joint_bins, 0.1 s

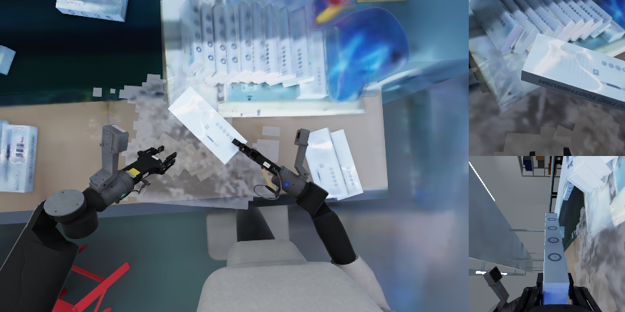R joints -29 9 -17 -109 82 30 12, 324 51 132, 61 79 -1, -1 -1 -100, 29. L joints 56 63 -28 -127 -59 37 -16, 309 259 106, 46 -47 -76, -52 -83 20, 39. Camera 277 63 701, 2 0 -100, -5 -100 0

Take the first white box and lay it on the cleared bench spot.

128 128 128 128 128 128 128 51 121 123 134 136 111 126 121 161
